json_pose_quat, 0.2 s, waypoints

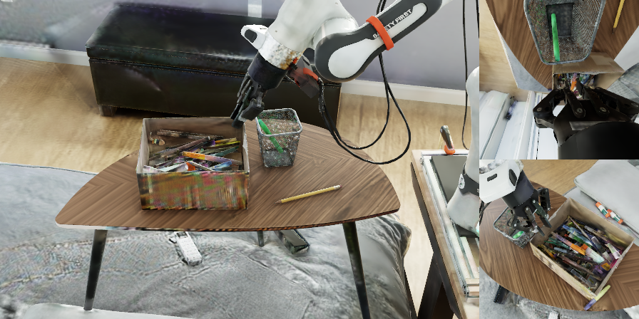R 601 13 137, 46 6 -89, -10 100 2, 27. Camera 600 1157 960, 0 -77 -63, -100 0 1
{"arm": {"position": [0.601, 0.013, 0.137], "rotation": [0.236, -0.044, 0.970, 0.022], "gripper": 0.027}}

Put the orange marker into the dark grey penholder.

{"arm": {"position": [0.615, 0.020, 0.128], "rotation": [0.180, -0.032, 0.983, 0.018]}}
